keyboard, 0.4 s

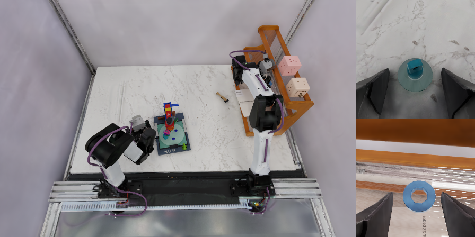R 446 780 665, 96 21 16, 16 1 -99, 63. L -226 932 477, -43 27 86, 90 0 45, 69. Camera 953, -1 87 50, 100 1 0

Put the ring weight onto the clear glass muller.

-
